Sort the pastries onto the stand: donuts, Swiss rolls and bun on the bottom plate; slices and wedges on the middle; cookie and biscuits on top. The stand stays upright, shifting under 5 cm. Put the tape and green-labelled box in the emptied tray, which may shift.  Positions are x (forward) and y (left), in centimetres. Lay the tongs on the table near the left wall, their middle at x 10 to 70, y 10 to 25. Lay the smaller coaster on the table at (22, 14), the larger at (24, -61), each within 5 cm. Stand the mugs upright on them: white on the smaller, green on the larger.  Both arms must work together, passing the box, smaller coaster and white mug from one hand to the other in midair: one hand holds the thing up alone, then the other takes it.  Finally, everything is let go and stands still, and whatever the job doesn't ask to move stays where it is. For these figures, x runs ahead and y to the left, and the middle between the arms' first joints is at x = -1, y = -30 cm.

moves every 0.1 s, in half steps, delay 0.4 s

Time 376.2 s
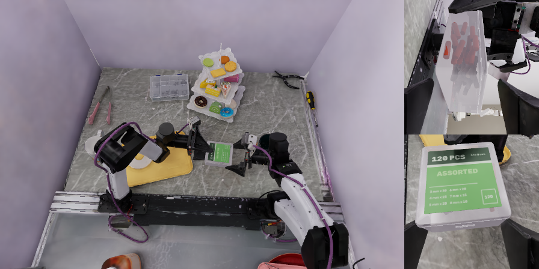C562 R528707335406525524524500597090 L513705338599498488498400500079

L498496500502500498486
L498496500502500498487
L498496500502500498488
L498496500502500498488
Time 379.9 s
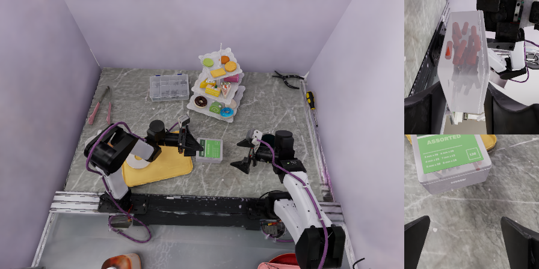C562 R536707341412533536539506592091 L502707344600505499505400504041

R573502548475554481500 L423552515485466549490
R575502544475554481500 L416554503485470551490
R576500540477554483500 L411554483485474551490
R578500536479554483500 L408554469483478551490
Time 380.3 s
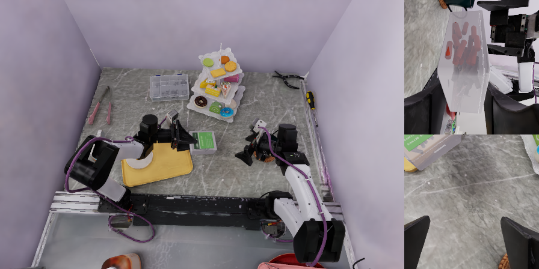C562 R544707348426545549560512579091 L494708351596522518520402509041

R560500525483542487500 L430544470484486539490
R561498522485542487500 L432540462484488539490
R568496524483546487500 L427536456486490539490
R580490527483552485500 L434526466494490530490
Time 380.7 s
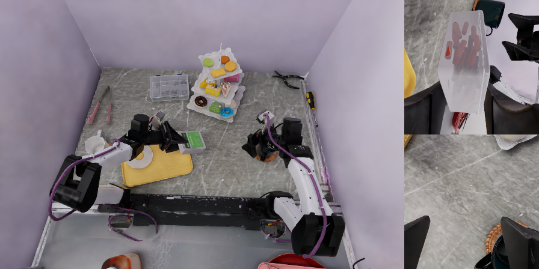C562 R553706355443557559578514561091 L481713351585543531539410518041

R586488527483556485500 L447514479503492522490
R589488521485558485500 L469528486501498512490
R591488515485558485500 L483548487496500508490
R593486511485558483500 L489554485490502507490
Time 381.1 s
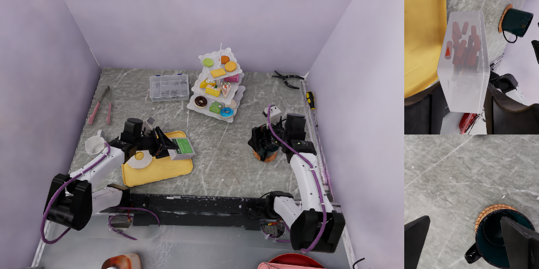C562 R562706358459565564589513544091 L471717346573558535552419526041

R593482509485558483500 L493546488492502504490
R585480507489554485500 L498524500
R578480505491548486500 L500512504
R560482505495536488500 L500506506502500498514
